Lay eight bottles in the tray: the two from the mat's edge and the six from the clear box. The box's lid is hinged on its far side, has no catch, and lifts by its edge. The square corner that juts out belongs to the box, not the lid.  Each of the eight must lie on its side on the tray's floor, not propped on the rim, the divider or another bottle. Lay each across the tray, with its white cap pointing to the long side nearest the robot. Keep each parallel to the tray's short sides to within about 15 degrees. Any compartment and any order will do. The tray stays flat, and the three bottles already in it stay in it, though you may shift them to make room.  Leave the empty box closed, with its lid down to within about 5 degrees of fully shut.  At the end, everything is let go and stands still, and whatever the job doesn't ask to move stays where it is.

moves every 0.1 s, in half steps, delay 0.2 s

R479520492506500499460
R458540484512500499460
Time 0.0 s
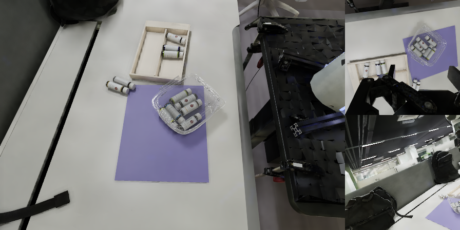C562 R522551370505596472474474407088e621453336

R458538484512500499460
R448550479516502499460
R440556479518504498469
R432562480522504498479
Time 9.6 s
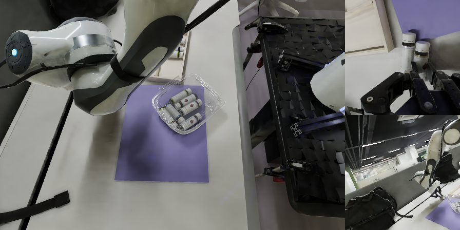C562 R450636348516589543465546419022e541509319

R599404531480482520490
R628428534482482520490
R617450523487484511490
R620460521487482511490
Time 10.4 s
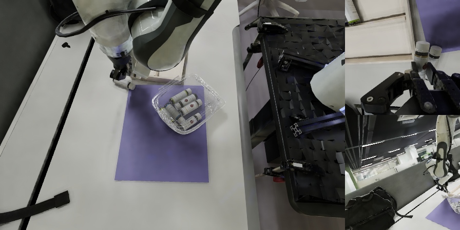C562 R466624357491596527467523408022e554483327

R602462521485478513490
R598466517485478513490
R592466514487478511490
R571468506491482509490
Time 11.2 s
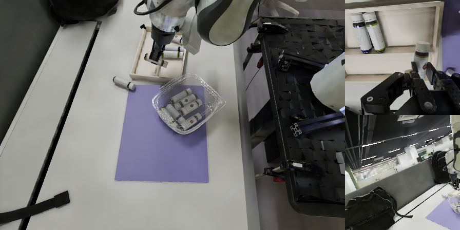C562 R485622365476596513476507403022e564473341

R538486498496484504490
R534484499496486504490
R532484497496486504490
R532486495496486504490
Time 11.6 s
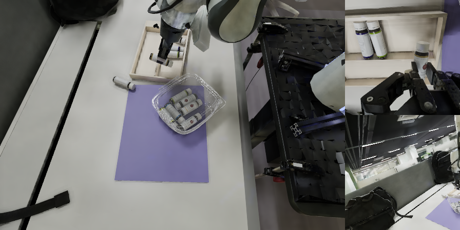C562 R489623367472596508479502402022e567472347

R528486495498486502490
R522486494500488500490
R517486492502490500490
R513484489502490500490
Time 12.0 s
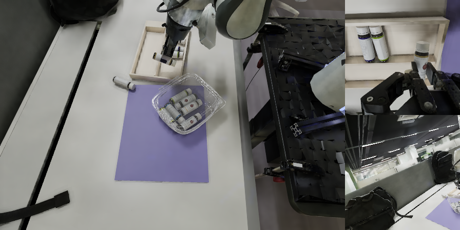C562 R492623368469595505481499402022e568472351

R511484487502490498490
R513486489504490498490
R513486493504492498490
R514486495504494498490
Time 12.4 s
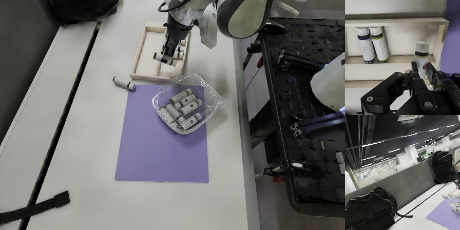C562 R492623367469595504483499401022e569472352

R512488499
R508492501
R506496503
R502502502
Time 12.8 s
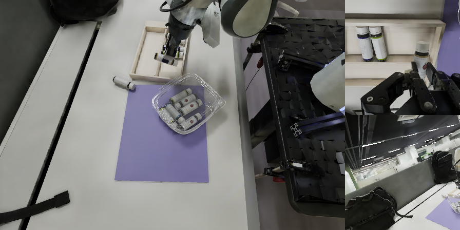C562 R493621366468595504485500401022e570470351

hold
R498504500
R498504500
R496502502
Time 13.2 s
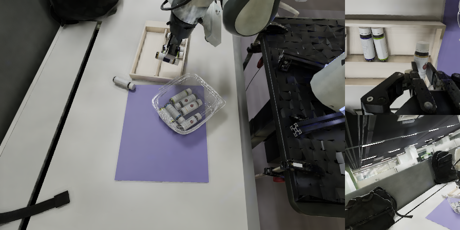C562 R494621366469595505486500401022e571470351

R496502502
R494502501
R494500501
R494502501
R496502500
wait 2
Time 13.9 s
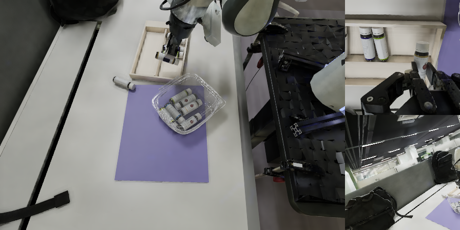C562 R493621367470595505486501401022e570470351

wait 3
R496522500
R492542501
R492554501
R490560501
R490548501
R492536501
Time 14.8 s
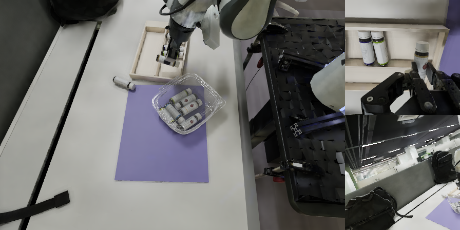C562 R494626366472596505485501401022e567473351

R498520502499500506490
R506508501499500506490
R510502501500500502490
R514498501500500498490
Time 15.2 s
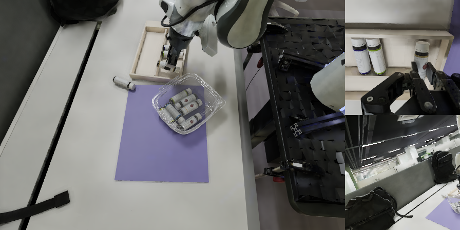C562 R494631366472596505485500401022e563476351

R514500499497500488490
R514504499496500478490
R506504499495500470490
R498504502495500468490
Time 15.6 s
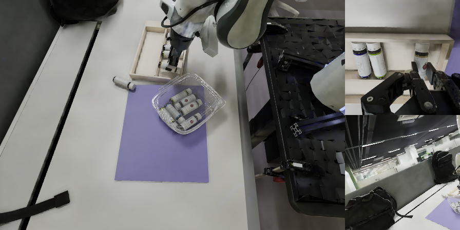C562 R496633366479598504485501401022e563477353

R498500504496500476490
R496502502494500482490
R496510502495498484490
R496516500495498484490
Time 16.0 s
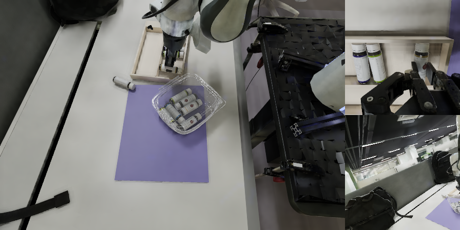C562 R496633366491600503484502401022e564477354

R492522501495496484490
R492520499495496490490
R494514499493496495490
R496510498494496499490
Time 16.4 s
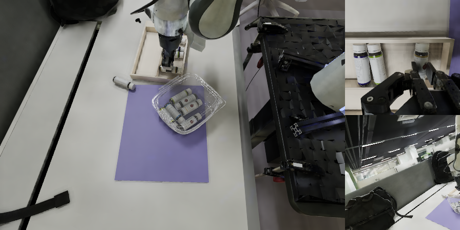C562 R495635366499600502484502401022e563478355

R498506498496496498490
R498506498
R498506498
R498506498
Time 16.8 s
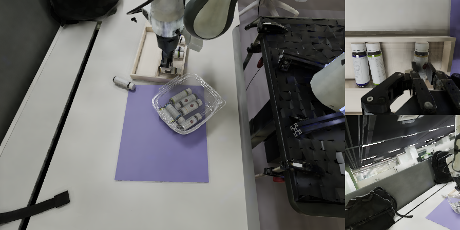C562 R495635367500600502484502401022e563479356

R498506498
R498506498
R498506496
R498506496
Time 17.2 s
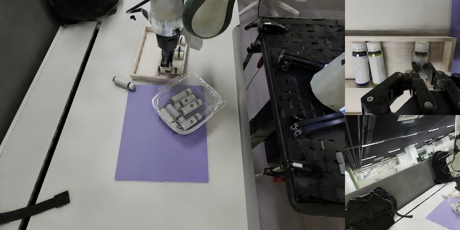C562 R495635367501600501485501401022e563479357

R498506496
R498506496
R498504496498500502514
R498504496498500502511
R498504496500500502511
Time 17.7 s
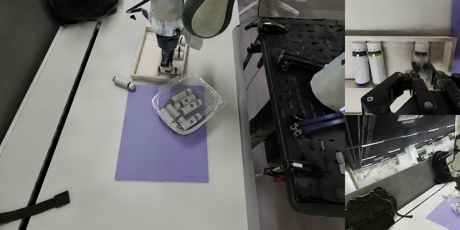C562 R495635367501600500485501401022e563479357

hold
hold
R498496502
R498494502
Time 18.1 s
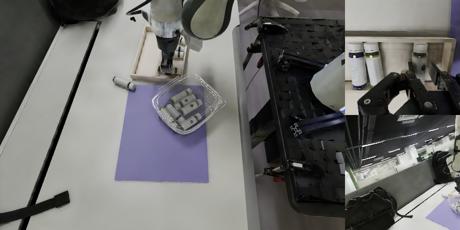C562 R495637366501600499486500401033e562480357

R500496502
R502496502
R504496502
R506496501
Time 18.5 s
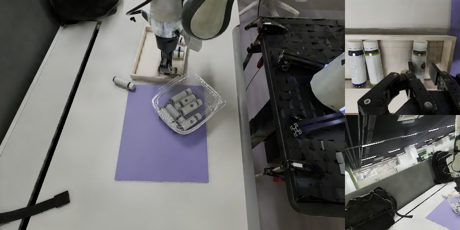C562 R494636366500600500486500401033e562480357

R506470501
R506442501
R485414493502510498500
R468394483502518496500
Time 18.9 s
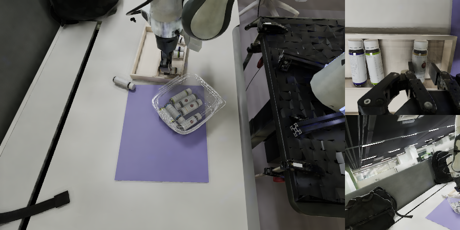C562 R494635367499600501486500401033e563478356

R447412471501522494500
R430438464503522494500
R420468459501520494500
R414488460501520494500
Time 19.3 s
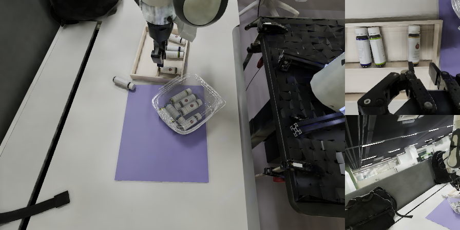C562 R485621364498600503478503403033e566474351

R410500466501520492500
R407508470501522492500
R405514473501522492500
R411516476501520492500
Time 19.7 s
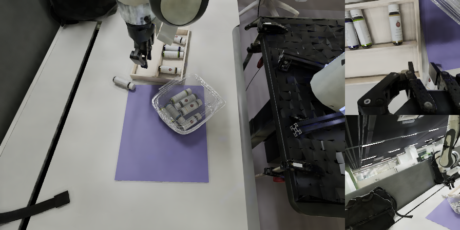C562 R474619358498600505471504404033e563476348

R422516479499518492500
R434516484499516492500
R453514492499512494500
R468522497499512494500
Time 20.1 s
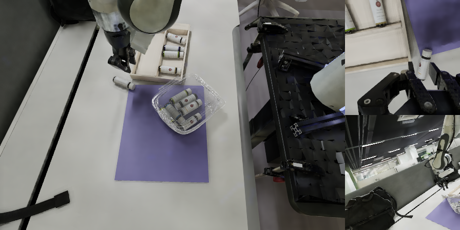C562 R463619354499600506464505407033e557481345

R478528500499512492500
R484530499499512492500
R486530499499512492500
R488528497499510494500
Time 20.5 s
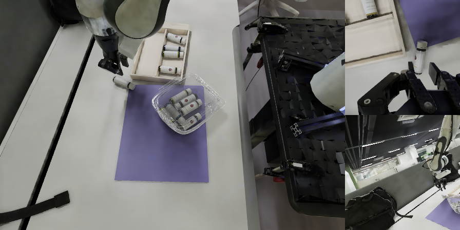C562 R459621353500600507461506408033e553485344

R490528499499510494500
R490526499499510494500
R492522499499510494500
R494518501499508494500
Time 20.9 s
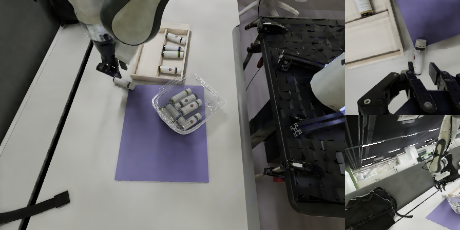C562 R457624353500600507459506409033e551487344

R496514500499506494500
R498510502497506494500
R500508502497506494500
R500508502497506494500
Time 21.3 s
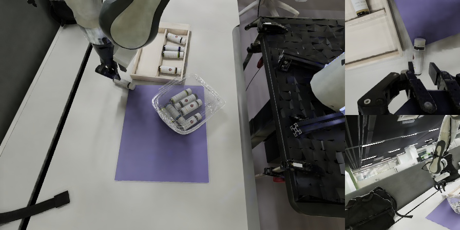C562 R456625352500600507458507410033e550489344

R502508502497504494500
R500508502497504494500
R500506500
hold
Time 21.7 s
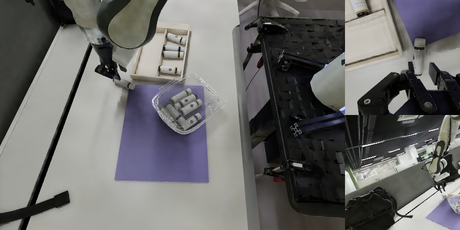C562 R456626353502600507456507410033e550490344

hold
hold
hold
hold
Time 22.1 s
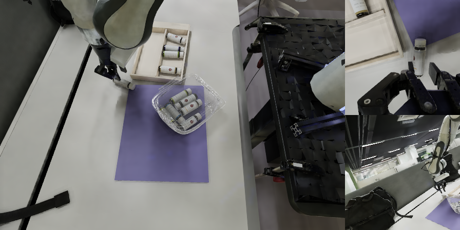C562 R456626353503600506456507411033e549491344

hold
hold
hold
hold
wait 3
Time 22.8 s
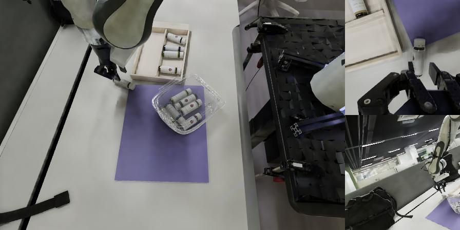C562 R456626353503600506455506411033e549491345

hold
R502518500494498503500
R502534498490496505500
R500542498487496507500
R496548500491494507500
R492546501493494509500
R490542499497496506500
R487536495497496506500
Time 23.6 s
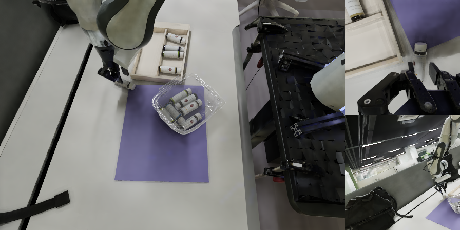C562 R457631353503600501455503411033e548493347

R488528497499496506500
R484526497499496506500
R484526499499494506500
R482528500499494506500
